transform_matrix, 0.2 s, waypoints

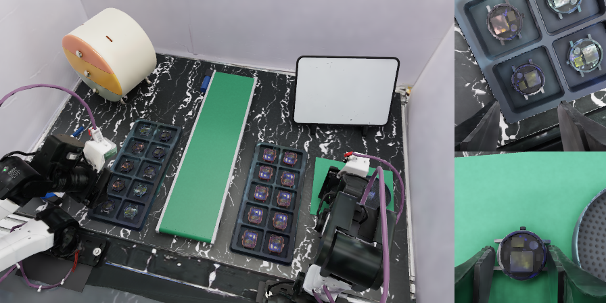R 332 -355 26, 89 -7 -44, -8 -100 0, 41. L 126 249 99, 53 -21 -82, -38 -92 0, 45. Camera -192 -159 888, 54 13 -83, 23 -97 0
right matrix: 0.439 -0.084 0.894 0.332 -0.039 -0.996 -0.074 -0.355 0.898 -0.002 -0.441 0.026; gripper: 0.041
left matrix: 0.761 -0.380 0.525 0.126 -0.315 -0.925 -0.214 0.249 0.567 -0.003 -0.824 0.099; gripper: 0.045

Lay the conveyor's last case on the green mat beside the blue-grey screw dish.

right matrix: 0.437 -0.084 0.895 0.332 -0.039 -0.996 -0.074 -0.355 0.898 -0.002 -0.439 0.026; gripper: 0.022
left matrix: 0.761 -0.381 0.525 0.126 -0.315 -0.925 -0.214 0.249 0.567 -0.002 -0.824 0.099; gripper: 0.044
